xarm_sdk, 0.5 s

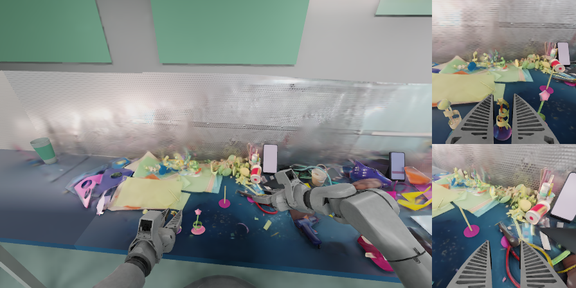R 412 -164 80, 67 38 -64, 50 -87 0, 58. L 316 182 88, 92 -13 -37, -13 -99 0, 39. Base. Camera -117 25 636, 87 0 -50, 0 -100 0
right.set_servo_cartesian([411.8, -164.3, 79.8, -179.9, -50.4, 29.9])
right.set_gripper_position(413)
left.set_servo_cartesian([316.1, 182.3, 87.7, 179.4, -68.2, -7.2])
left.set_gripper_position(275)
base.move(0.0, 0.0, 0.0)

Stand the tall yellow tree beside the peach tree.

right.set_servo_cartesian([411.7, -164.1, 79.9, -179.9, -50.4, 29.9])
right.set_gripper_position(421)
left.set_servo_cartesian([354.8, 199.1, 131.8, 181.1, -67.9, -5.4])
left.set_gripper_position(291)
base.move(-0.1, 0.0, 0.0)
